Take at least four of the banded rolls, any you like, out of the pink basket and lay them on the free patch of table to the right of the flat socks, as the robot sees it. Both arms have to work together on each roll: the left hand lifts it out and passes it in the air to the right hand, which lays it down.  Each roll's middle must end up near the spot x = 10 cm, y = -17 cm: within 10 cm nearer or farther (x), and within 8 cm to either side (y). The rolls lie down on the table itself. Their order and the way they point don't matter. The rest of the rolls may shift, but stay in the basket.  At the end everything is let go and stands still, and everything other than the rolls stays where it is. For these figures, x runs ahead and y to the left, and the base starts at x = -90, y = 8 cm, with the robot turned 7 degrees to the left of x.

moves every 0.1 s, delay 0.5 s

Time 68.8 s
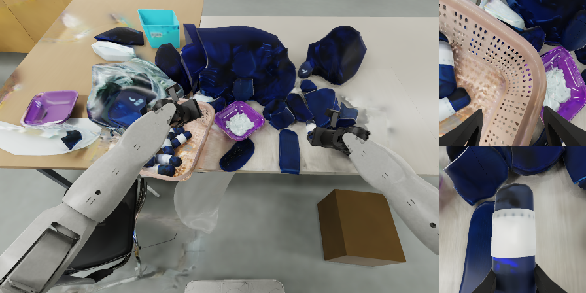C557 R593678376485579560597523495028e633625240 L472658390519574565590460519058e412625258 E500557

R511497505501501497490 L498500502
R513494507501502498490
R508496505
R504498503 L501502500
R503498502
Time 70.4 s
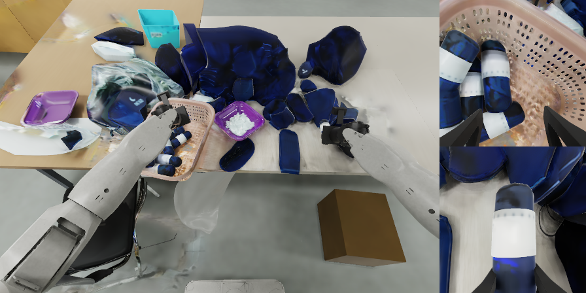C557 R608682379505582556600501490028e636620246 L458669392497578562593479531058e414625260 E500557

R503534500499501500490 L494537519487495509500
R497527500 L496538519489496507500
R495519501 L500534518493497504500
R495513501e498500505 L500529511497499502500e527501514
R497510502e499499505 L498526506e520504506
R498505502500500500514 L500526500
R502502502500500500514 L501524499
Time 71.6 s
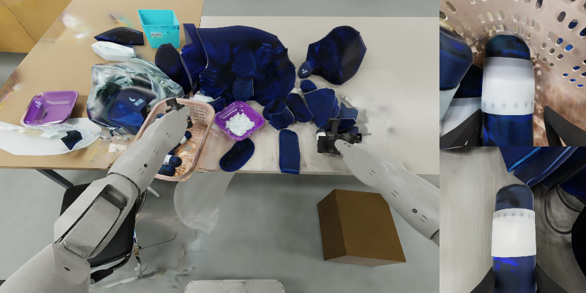C557 R610698379506583555600500490034e633622249 L453694401481587546592499540058e434623275 E500557

R499502499 L500502500500500500486
R500490499
R500477500 L500502499
R493462501501499505508 L500487500
R491455500501498509508 L500472500
R483448499502496515518 L508455499503503493490
R477447496502494519514 L510446498505505487490
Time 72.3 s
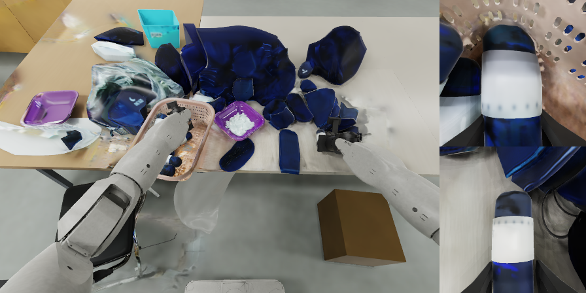C557 R610697380506583555599499490040e633621249 L453697401480587545591500541042e435624275 E500557

R470452495501493521517e520484495 L510447494507507483490
R468458496501494520511e516485499 L512453491507508482490e473505478
R465467498501494520510 L520464485507508481490e477507477
R461471499502494520505 L528470482506508481490
R455479499502494521500 L537476479507509480490
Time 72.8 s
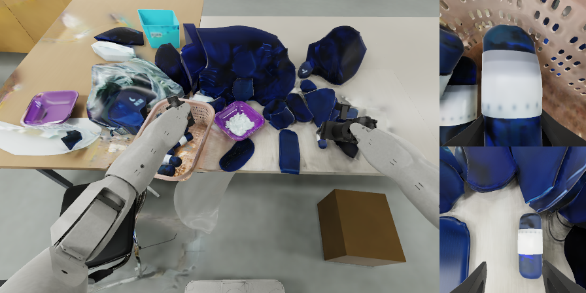C557 R604675381490581557598516493055e639617247 L458685400488587547592493538042e431624273 E500557

R449487497502494522500e494506504 L543480479507509480490
R447491496501494522500e491507506 L549488475507509480490
R450491497501494521500 L554495473507508480490e500513478
R454487502502495522500 L559499471506508480490e505515478
R452487501501495522500 L560500470506509480490
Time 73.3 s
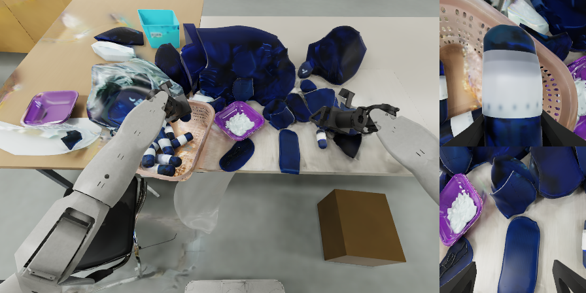C557 R588656380456570557586551504072e644613246 L468662396523578558588457522042e419626263 E500557

R452490499501495521500 L559498472506508480490
R452489499501494521500e481512510 L562497472507508480490
R461493499501496517500e486508510 L563497471507508480490
R472494501501497512500 L561497472507508480490e531519484
R486491504501499508500 L549499478505507484490e529516487
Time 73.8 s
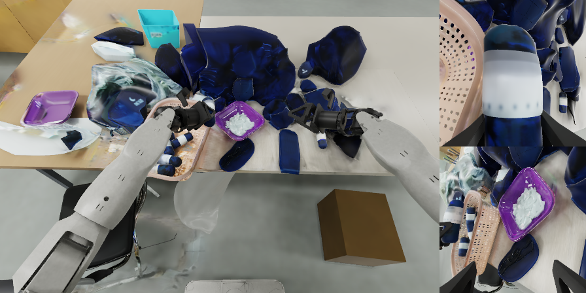C557 R564650378427546551560579514072e638617248 L494655385558555560568427502042e420631253 E500557

R492495503500499504500 L540501483503505487490
R496499501 L523501490502503492490
Re506494504 L510499497501501496490
R498500500e506494504 L501499501
R501498502
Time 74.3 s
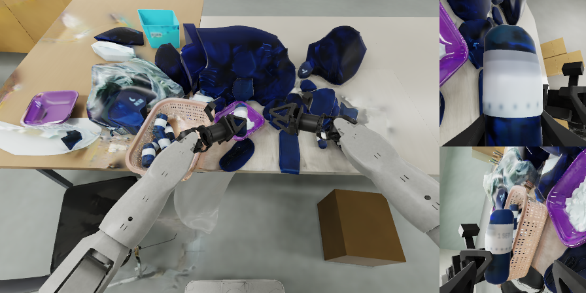C557 R545646377413521545533593519072e630622251 L524652372581523555538409483042e429639246 E500557

R504496504
R502498502
hold
hold
hold
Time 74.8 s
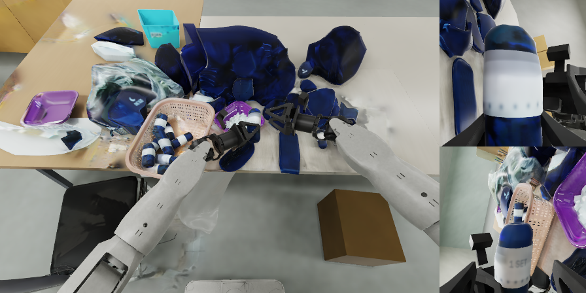C557 R542646377412520544530593518072e630622253 L533652367585514551527406480042e435641244 E500557

hold
hold
hold
hold
hold
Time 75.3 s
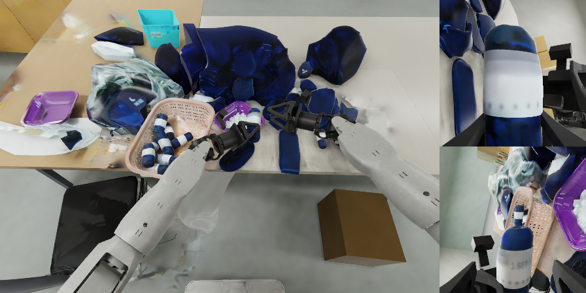C557 R543645378413520545531593519072e630622253 L533652367585513552527406480042e435641244 E500557

R490506502499502500500
R479511504497503500500
R467513504496503501492
R458513503497501502492
R465510503498500502492
R476507504
R488503503500501500465
R497502503501501500466
R500501500501500500480
R500501500500500500489
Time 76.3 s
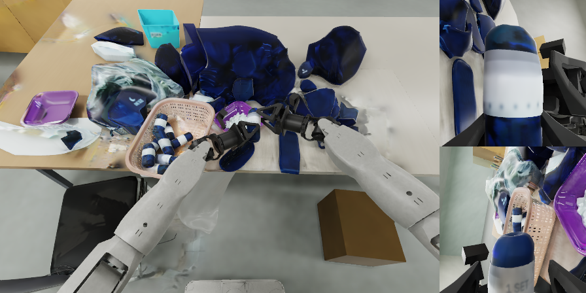C557 R532649379415521547531594514063e624625255 L533652367585513552527406480042e435641244 E500557

R500502500500500500489
R499501500500500500489
hold
hold
L500501500500500500516
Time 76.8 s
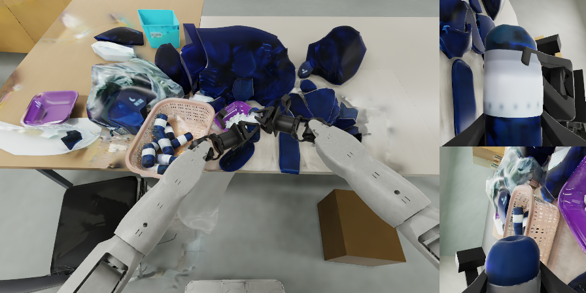C557 R528651380415521548531594513039e620627256 L533652367585513552527406479042e435641244 E500557

L501501500500500500516
L500502500500500500513
R499503499
R499503499
R499502499
hold
R513499498500500499490 L487497501501500501500
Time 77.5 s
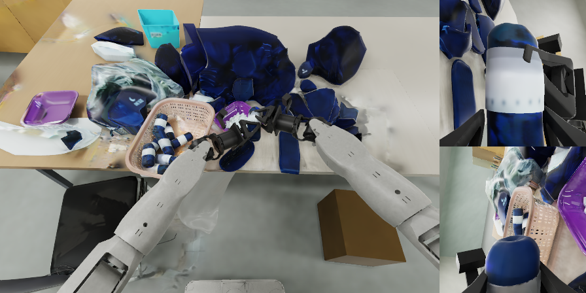C557 R529650381415521548531594513039e620626256 L533652367585513552527406479055e435641244 E500557

R527497496500500498490 L473494502
R545504493498501490490 L459497505503504508500
R557513493497502482490 L453501508506507515500
R558519491496502478490 L455503510509510519500
R554519490496502478490 L457501512509510519500
R550519489496502478490 L459503513509510519500
R550519490496502479490 L460504511509510519500
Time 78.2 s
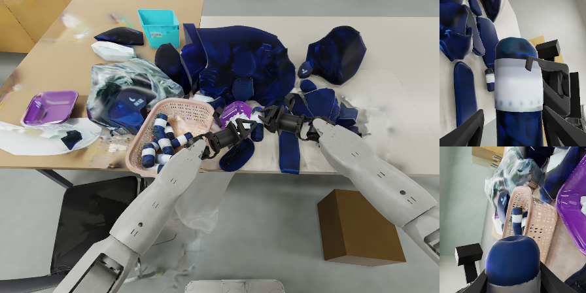C557 R533650380415524548533593513039e624625255 L527650368585514551528407478055e431640244 E500557

R551520490496502478490 L460504511509510520500
R552519491496502478490 L459503512509509519500e465464522
R551518491496501478490 L458501513509509519500e467462522
R551517492497501478490e519480498 L455500514509510520500
R551515493497502478490e517481500 L454498516510509520500
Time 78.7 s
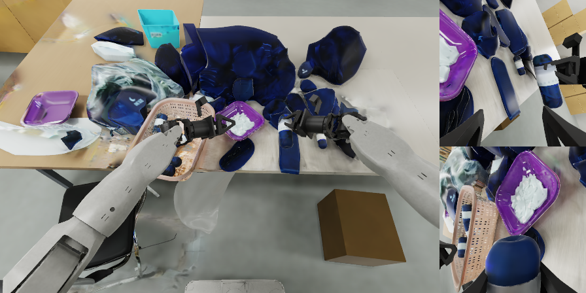C557 R560658376432555549565576504039e639616251 L508652371586534539549423459055e414629253 E500557

R552514494497502478490 L458498515509509519500
R553513495497502478490 L459506512509510519505
R551515494497502478490 L458510512509510519505
R545515494497502481490 L457516512509509518500
R538514494497502484490 L454520512508509518500
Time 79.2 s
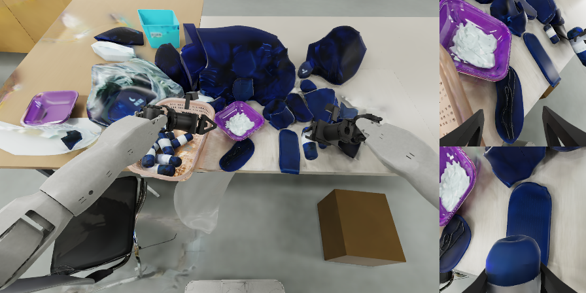C557 R584671370461581544589545497039e647608248 L490655374577556530561449439055e400613262 E500557

R525508497498501489490e505491504 L458522511507509517500e492483508
R516503500499500494490e505490506 L463521510507508515500
R511497504500501497490 L475512509506505510500
R511495505501502497490 L483507506504503506500
R506499502 L492504502501501503500
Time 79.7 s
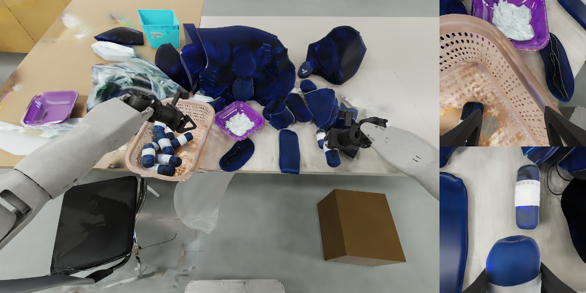C557 R607678367494591541599510491039e651603248 L471661379560575528560480423059e393601267 E500557

R503501501 L496503500
R502500501e503496502 L499502500
R502500501e503496502 L499502500
R503498502 L499502500
R504497503 L499502499
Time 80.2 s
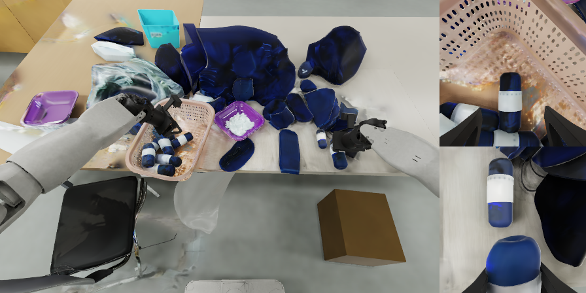C557 R613680366503592538600501491039e652601249 L457669382548583529554498416059e391596269 E500557

R502500501
hold
hold
hold
hold
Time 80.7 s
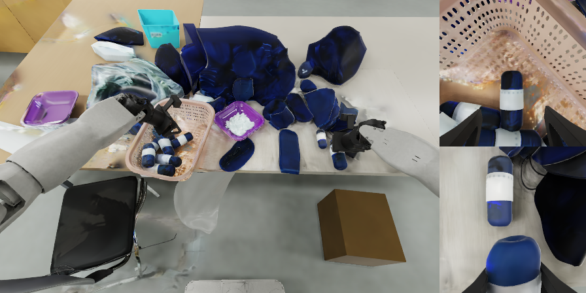C557 R614680366503592538600500491039e653600249 L457669382547583529554499416059e391596269 E500557

R500511500 L504511503498501503500
R500521500 L508521505497501505500
R500530499 L514533510495501509500
R495532498 L525540511493502510500
R494527498 L527538511495503507500
R496521497 L522532511498502504500
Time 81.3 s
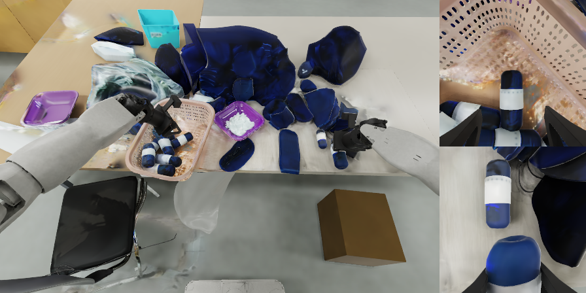C557 R614680366504592539600500490038e653600249 L456670382547584528554499416059e392596270 E500557

R497516498e497502504 L513527506
R498513499e498500505 L503524504
R498507500499499500514 L502520502
R499499504500500501514 L503519501
R498498504501500500511 L503513500500500500461
